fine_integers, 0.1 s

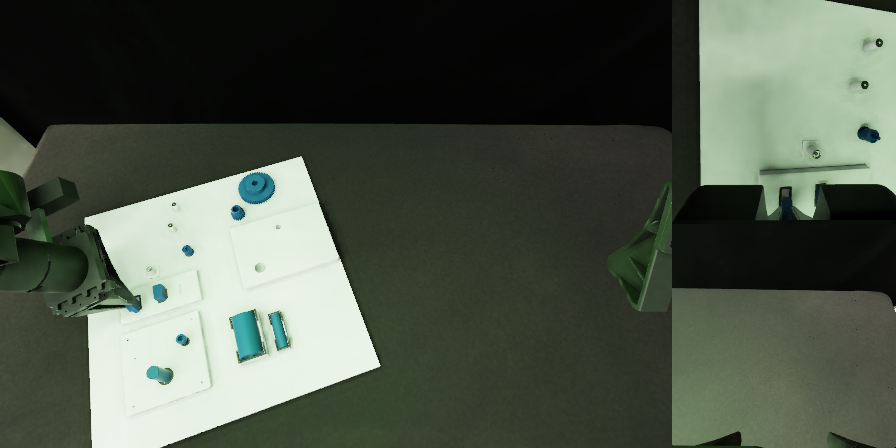R 336 -252 232, 73 -1 -68, -1 -100 1, 74. L 358 345 40, 30 -10 -95, 37 -90 21, 7. Camera 201 32 567, 47 3 -88, 1 -100 -2
33555,-25250,23197,28706,-57,12570,7400,35832,34495,3956,28859,6034,4076,678

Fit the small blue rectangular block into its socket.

33554,-25253,23180,28716,-64,12546,7400,35646,35022,3772,28877,6093,4082,0
